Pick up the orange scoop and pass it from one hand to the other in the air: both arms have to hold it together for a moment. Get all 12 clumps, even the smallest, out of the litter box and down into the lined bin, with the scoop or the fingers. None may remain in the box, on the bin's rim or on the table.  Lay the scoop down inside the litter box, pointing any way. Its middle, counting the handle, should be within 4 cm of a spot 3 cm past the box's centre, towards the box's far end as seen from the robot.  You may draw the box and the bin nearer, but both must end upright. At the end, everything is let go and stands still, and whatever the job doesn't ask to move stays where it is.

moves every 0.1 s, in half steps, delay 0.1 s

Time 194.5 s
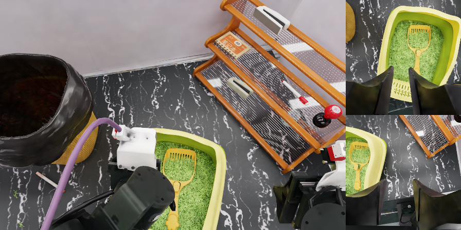C564 R557613266497563578600500504050 L484621275509570571599500487030

hold
hold
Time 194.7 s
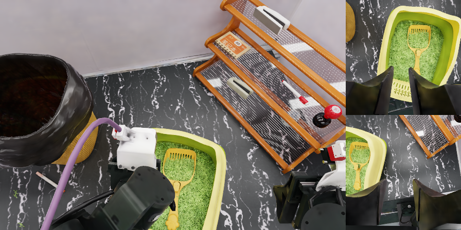C564 R557613266497563578600500504050 L484621275509570571599500487030

done
